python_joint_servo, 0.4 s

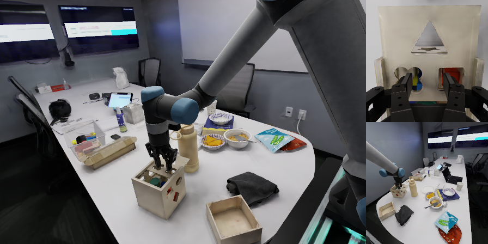R joints -168 -60 108 -139 -90 84, 541 248 148, 1 0 -100, -95 -31 -1, 42. Camera 28 535 589, 71 -56 -42, -65 -76 -9
arm.servo_j([-2.940, -1.039, 1.876, -2.419, -1.573, 1.462])
arm.gripper.move(0.042)

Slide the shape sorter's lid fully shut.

arm.servo_j([-2.903, -1.025, 1.872, -2.421, -1.572, 1.502])
